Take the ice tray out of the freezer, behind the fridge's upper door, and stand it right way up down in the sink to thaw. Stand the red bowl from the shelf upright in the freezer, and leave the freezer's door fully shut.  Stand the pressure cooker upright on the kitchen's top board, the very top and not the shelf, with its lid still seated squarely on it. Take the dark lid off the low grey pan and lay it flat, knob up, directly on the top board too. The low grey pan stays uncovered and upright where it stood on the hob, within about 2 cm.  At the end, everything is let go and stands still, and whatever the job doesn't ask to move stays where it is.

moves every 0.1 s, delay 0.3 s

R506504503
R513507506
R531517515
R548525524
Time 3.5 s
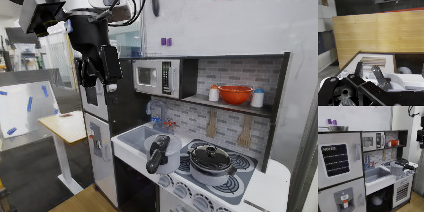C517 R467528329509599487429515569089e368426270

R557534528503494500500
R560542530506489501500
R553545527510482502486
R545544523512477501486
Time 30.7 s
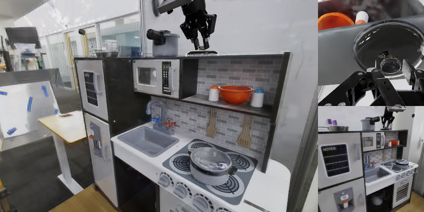C517 R537494402532591524438501579043e418448317

hold
R498498498
R497499498
R497500499
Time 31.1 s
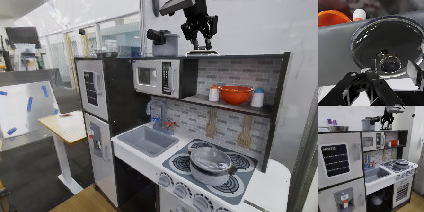C517 R539495403532591526438499579052e420449318

R497500499
R498500499
R498500499
hold
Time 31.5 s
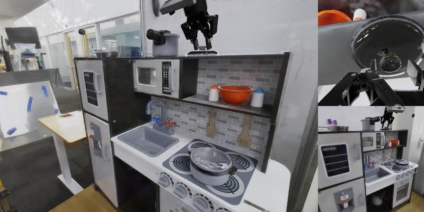C517 R538494403531591526438499578052e420449318

hold
hold
hold
hold
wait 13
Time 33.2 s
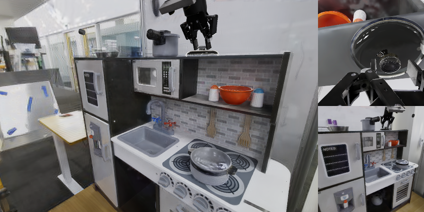C517 R538494403531592526438499578052e420449318

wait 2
R499495497
R497491495
R489481487499499499500
R481472480499498498500
R461470466497489495500
R443471454494481492500
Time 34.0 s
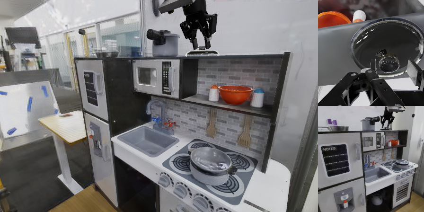C517 R537493403531591526437499578052e418447317

R429476446493474489500
R419480443492469488500
R414489451491463486500
R413497460489459483500
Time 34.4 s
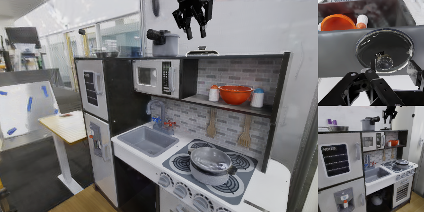C517 R529484395532591528429503570052e409439309

R420502477488456481500
R427504490487455479500
R434505504486452478500
R439506513486450477500
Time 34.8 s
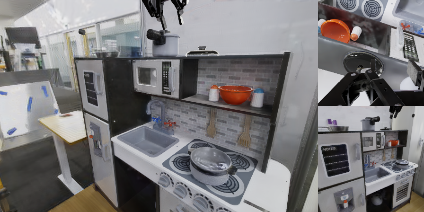C517 R506479382531590532410517539052e389427291

R442505520485448476500
R444504523485447476500
R446504524485447475500
R448504525485447475500
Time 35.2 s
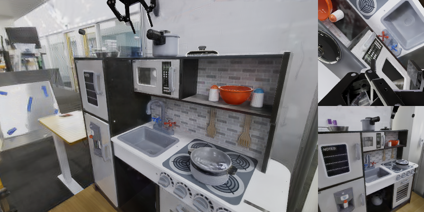C517 R483481383530589535407536488052e376425279

R449507525485448474500
R449510526485448474500
R447517528484448473500
R445523530484447472500
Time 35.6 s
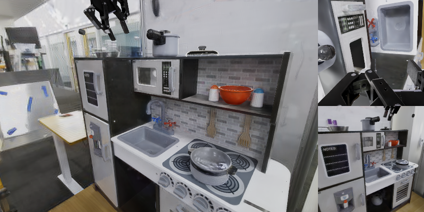C517 R464485389528588537438546437052e371426272

R445529531484447471500
R446533531484448470500
R446535532484449470500
R446536532484449471500
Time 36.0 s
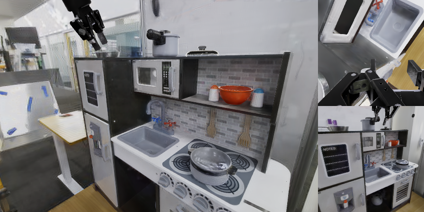C517 R445493396530588537493541409052e370427267

R456535535486454474500
R466535538488460477500
R491535543493472484500
R510536547497483490500
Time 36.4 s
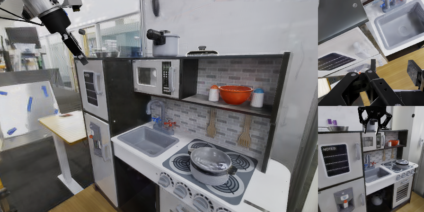C517 R426506402535586538550517415052e370427268

R522529546500491495500
R528522544501496498500
R527511541502498499500
R524503538502499499500
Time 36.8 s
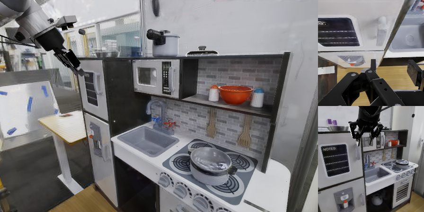C517 R419518408537584540573500432052e372426275

R520498533503499498500
R517495529503499498500
R514494525503499498500
R512494522503499499500
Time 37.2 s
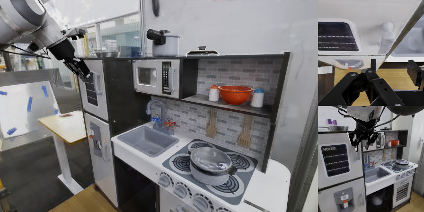C517 R424524414536585539574499433052e375425284

R511493521503499499500
R511494520503499499500
R510494520503499499460
R510495518503499499460
